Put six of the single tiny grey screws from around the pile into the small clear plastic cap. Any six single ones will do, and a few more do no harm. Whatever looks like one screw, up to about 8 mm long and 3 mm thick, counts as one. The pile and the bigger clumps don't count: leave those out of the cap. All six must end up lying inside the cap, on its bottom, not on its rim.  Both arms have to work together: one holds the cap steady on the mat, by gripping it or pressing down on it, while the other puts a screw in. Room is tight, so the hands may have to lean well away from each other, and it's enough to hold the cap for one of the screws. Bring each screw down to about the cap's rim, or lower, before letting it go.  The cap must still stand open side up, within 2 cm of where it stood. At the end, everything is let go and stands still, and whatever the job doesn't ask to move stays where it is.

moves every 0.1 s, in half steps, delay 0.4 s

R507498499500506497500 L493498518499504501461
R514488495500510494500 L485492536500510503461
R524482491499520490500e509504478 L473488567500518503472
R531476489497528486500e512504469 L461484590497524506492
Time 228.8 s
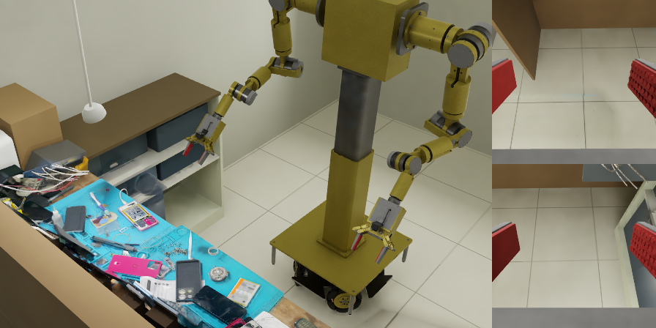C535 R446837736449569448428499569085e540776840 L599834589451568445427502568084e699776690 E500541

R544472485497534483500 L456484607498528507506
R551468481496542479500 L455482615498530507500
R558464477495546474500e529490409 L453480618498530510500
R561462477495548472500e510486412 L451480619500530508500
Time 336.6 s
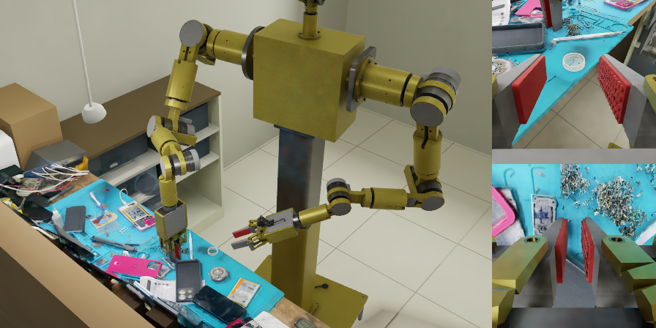C535 R447823579501600500569499572012e431745652 L493810586410542506506501600044e647777599 E500541

R500500500500500500495
hold
R499504503500500500505
R499500503500500500505
R498500501500500500505
R500500500500500500505
R500500500500500500505
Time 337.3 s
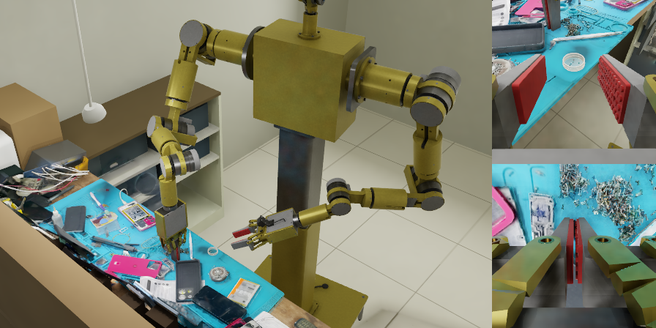C535 R447823580501600500569499572001e431745652 L493810586410542506507501600044e647777599 E500541

R500502500500500500505
R500500500500500500505
R500500500500500500505
R500500500500500500505
R500500500500500500511
R500500500500500500511
R500500500500500500509
hold
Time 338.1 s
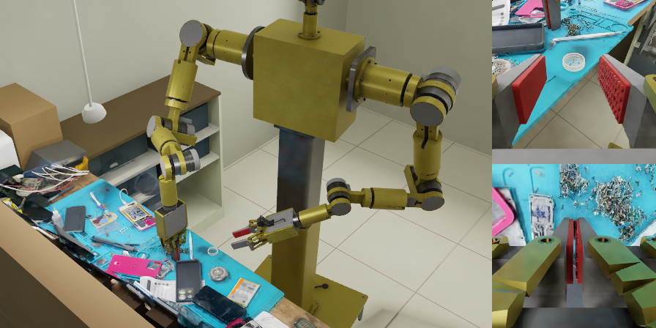C535 R447823580501600500569499572001e431745653 L493810586410542506507501600044e647777599 E500541

hold
hold
hold
hold
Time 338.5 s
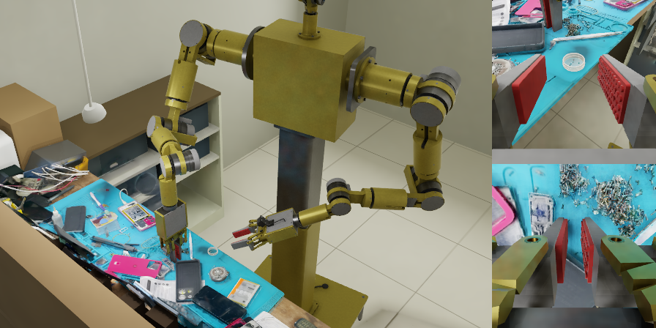C535 R447823579501600500569499572011e431745653 L493810586410542506507501600044e647777599 E500541

R500502500
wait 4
R500500500500500500495
R500500500500500500495
hold
R500502500500500500505
R500502500500500500506
R500500500500500500505
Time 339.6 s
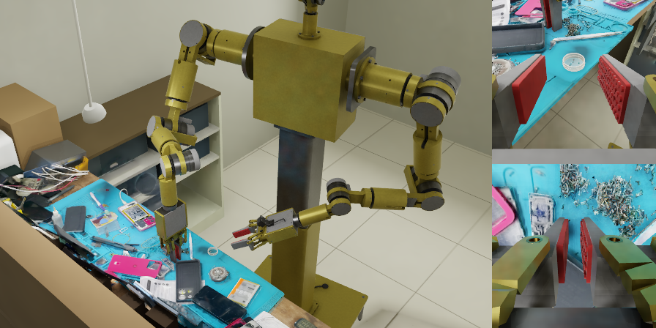C535 R447823579501600500569499572002e431745653 L493810586410542506507501600044e647777599 E500541

R500496500500500500505
R500492500500500500505
R500494500500500500511
R500498500500500500511
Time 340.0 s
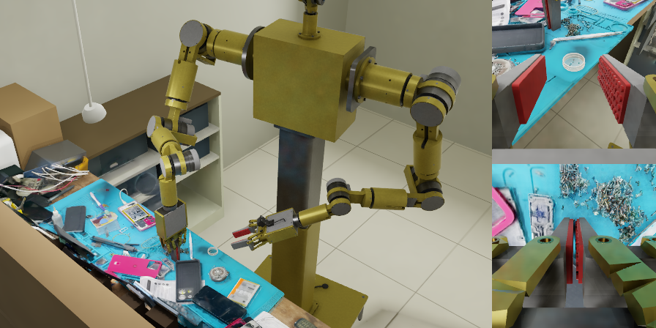C535 R447823580501600500569499572002e431745653 L493810586410542506507501600044e647777599 E500541

R500500500500500500507
hold
hold
hold
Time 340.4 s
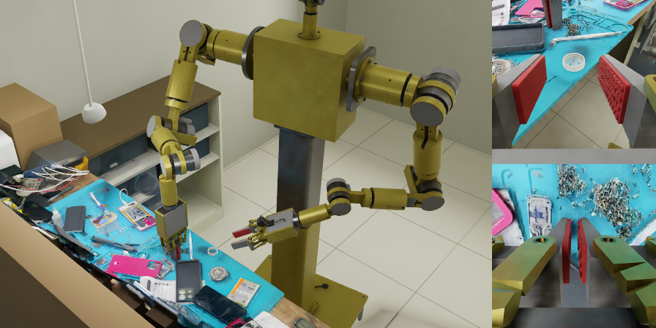C535 R447823580501600501569499572008e431745653 L493810586410542506507501600044e647777599 E500541

R500504500
R500508500
R500506500
R500504500
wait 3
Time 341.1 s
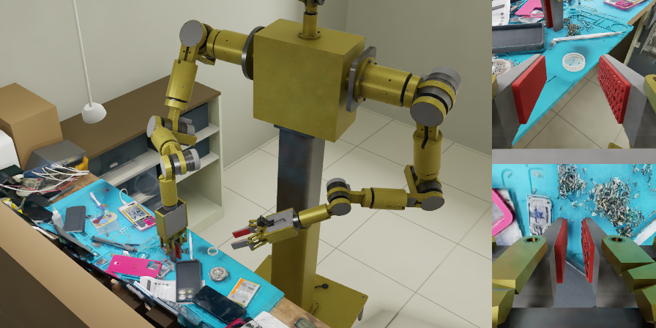C535 R447823580501600501569499572012e431745653 L493810586410542506507501600044e647777599 E500541

hold
R500500500500500500495
R500500500500500500495
R500502500
hold
R500500500500500500505
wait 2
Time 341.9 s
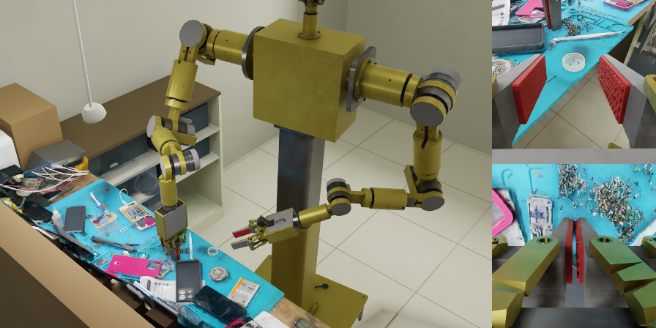C535 R447823580501600500570499572002e431745653 L493810586410542506507501600044e647777599 E500541

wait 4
R500498500
R503492501
R505488504
R502492503
hold
hold
hold
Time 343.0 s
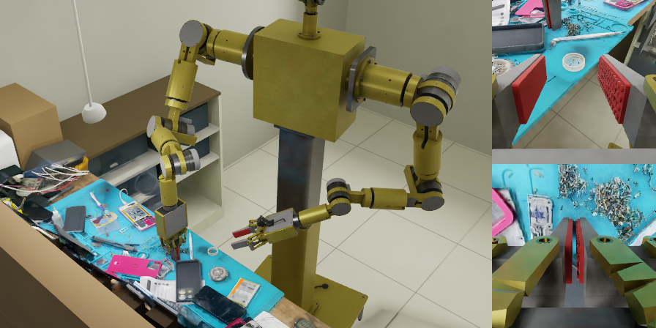C535 R447822580501600500569499572003e431745653 L493810586410542506507501600044e647777599 E500541

R510488501
R518478503
R550486509
R578496515
R589500517
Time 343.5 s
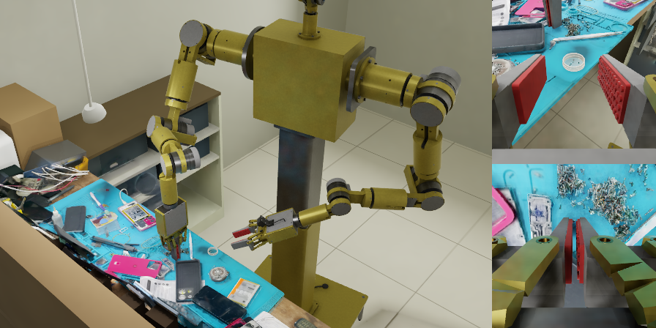C535 R447821580501600500570499572003e431746653 L493810586410542506507501600044e647777599 E500541

R591502516e558528499
R585502515e561528499
R582500514
R553506509
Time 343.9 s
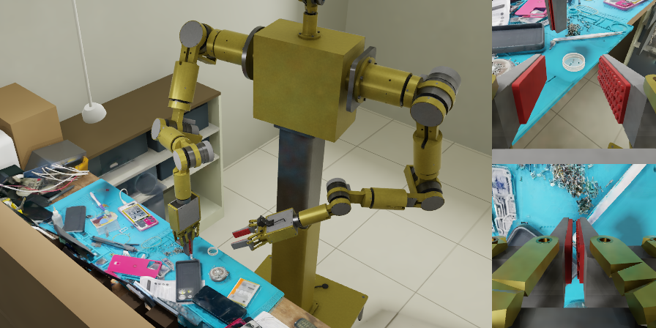C535 R459819583501600500570499571003e436748652 L493810586410542506507501600044e647777599 E500541

R529512505
R511508503
hold
hold
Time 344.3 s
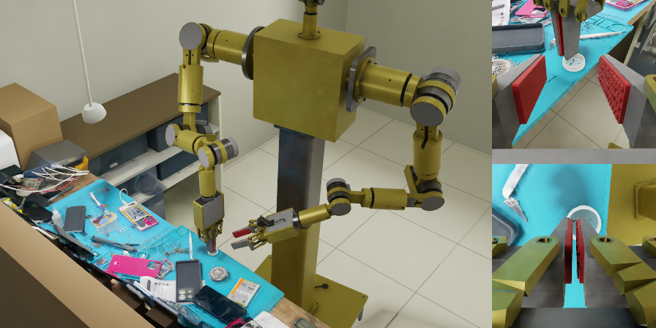C535 R478819586501600500569499572003e447752652 L493810586410542506507501600044e647777599 E500541

hold
R500500500500500500510
R500500500500500500510
R500500500500500500507
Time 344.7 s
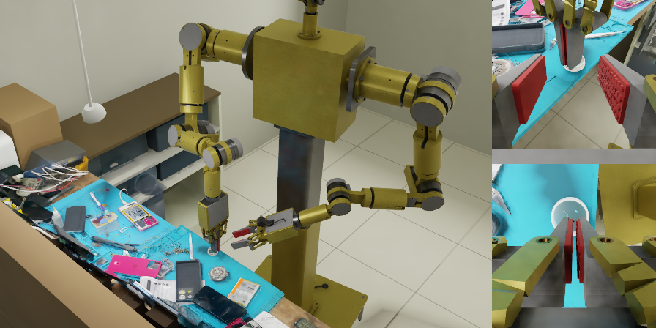C535 R478820587501600501569499572003e448753652 L493810586410542506507501600044e647777599 E500541

hold
hold
hold
R486490497
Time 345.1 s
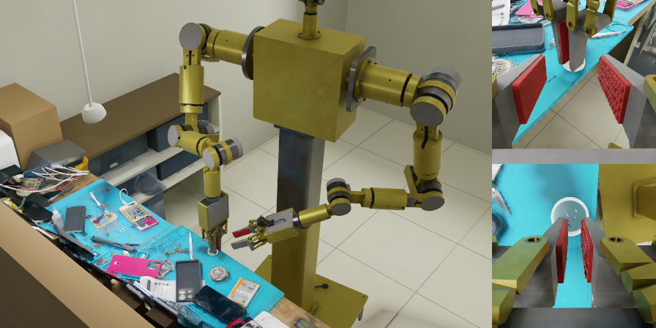C535 R479820587501600501569499572012e448753652 L493810586410542506507501600044e647777599 E500541

R472482494
R437488485
R406496479
R394498477
R392498475
R414502483
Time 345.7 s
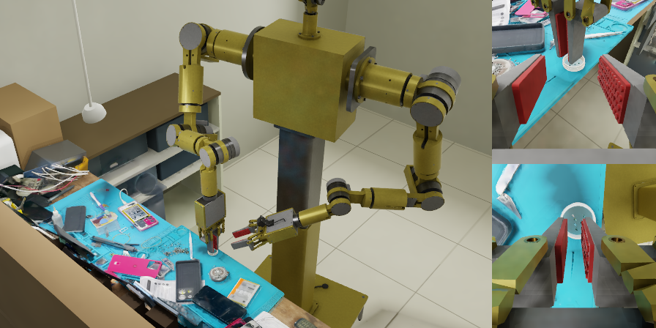C535 R474818586501600501569499572012e445752652 L493810586410542506507501600044e647777599 E500541

R440506491
R467516500
R484522505
R495516503
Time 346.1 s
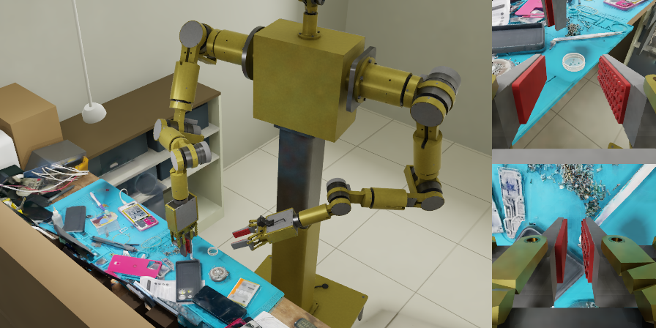C535 R453818581501600501569499572012e436747652 L493810586410542506507501600044e647777599 E500541

R499504503
hold
hold
hold
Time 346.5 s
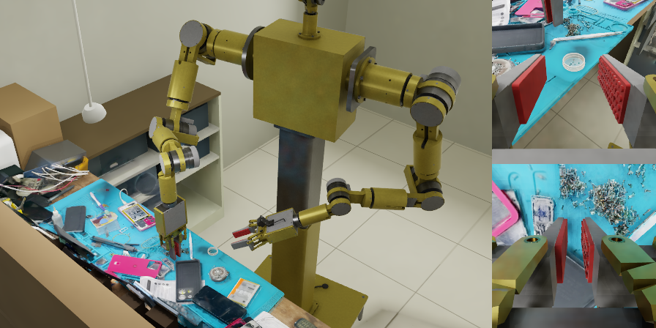C535 R446821580501600500570499572012e432746653 L493810586410542506507501600044e647777599 E500541

R499508498
R498514497
R498510497
R497502495
R496500493
R496500493
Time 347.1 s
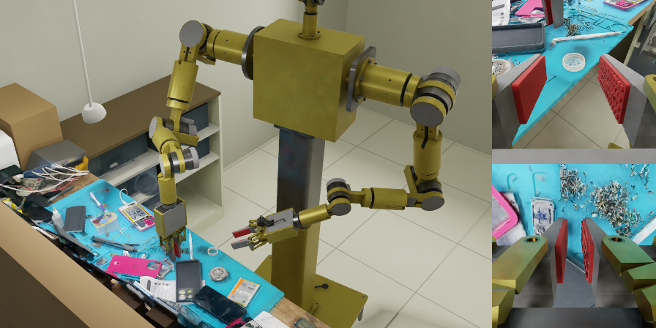C535 R446822580501600500570499572012e432746653 L493810586410542506507501600044e647777599 E500541

R500500496
R495500496
hold
R494498502
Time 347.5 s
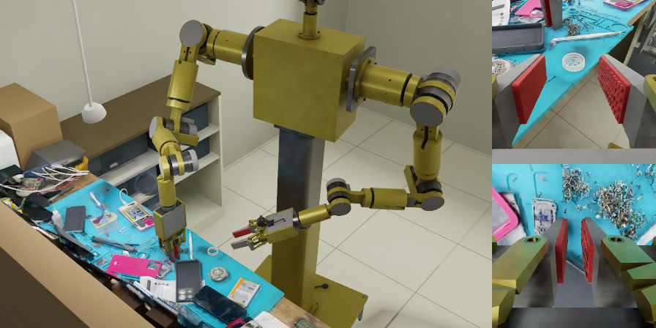C535 R446823580501600501570499572011e433746652 L492810586410542506507501600044e647777599 E500541

hold
hold
hold
hold
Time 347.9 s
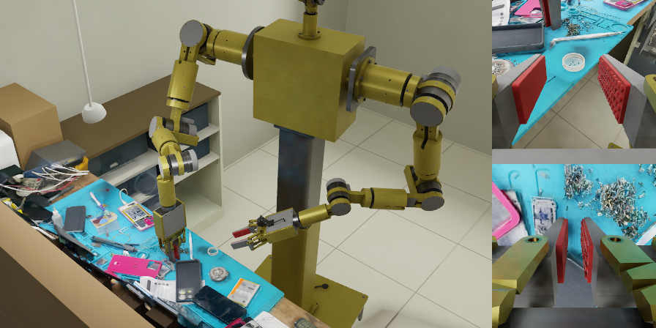C535 R446822579501600500570499572011e432746652 L492810586410542506507501600044e647777599 E500541

R497502499500496500500
R497502499500490500500
R497502502500488500500
R496502500500488500500
hold
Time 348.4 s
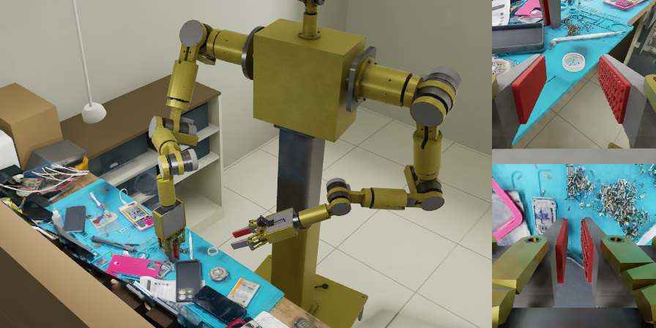C535 R446822579501600500569499572011e432746652 L493810586410542506507501600044e647777599 E500541

hold
hold
hold
hold
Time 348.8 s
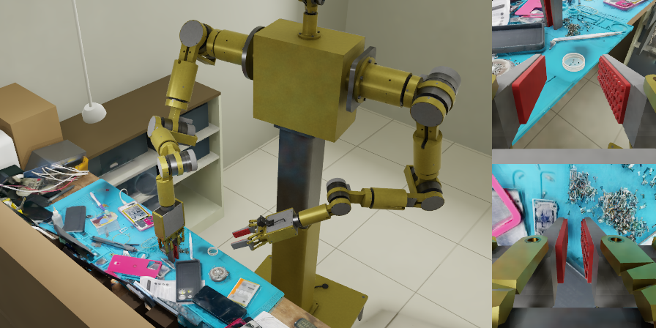C535 R445823580501600501563498578011e431745653 L493810586410542506507501600044e647777599 E500541

hold
R501498502
R502496503
R501496502500500500495
R500494500500500500495
R495496496
R490500492500500500506
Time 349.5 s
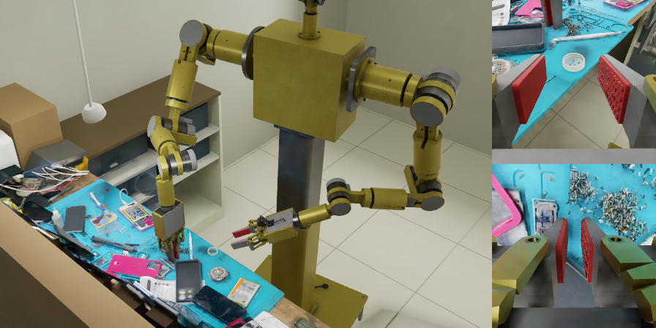C535 R445822580501600501563499578011e431745653 L493810586410542506507501600044e647777599 E500541

R493502497500500500506
R495502503500500500506
R498502501500500500505
R500502500500500500505
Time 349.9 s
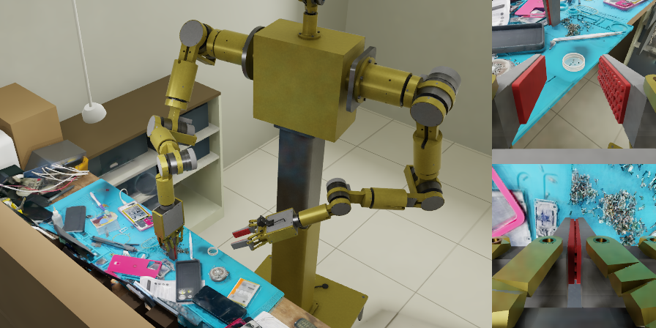C535 R445822580501600501563499578000e431745652 L493810586410542506507501600044e647777599 E500541

R500500500500500500505
R500500500500500500505
R498504501500500500505
R499506503500500500505
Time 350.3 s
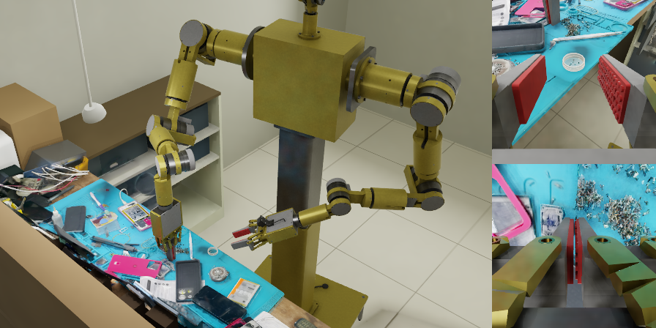C535 R443822579501600501563499578001e430745652 L493810586410542506507501600044e647777599 E500541

R501504502500500500505
R500502500500500500505
R500500500500500500505
R500500500500500500505
R500500500500500500505
R499500503500500500505
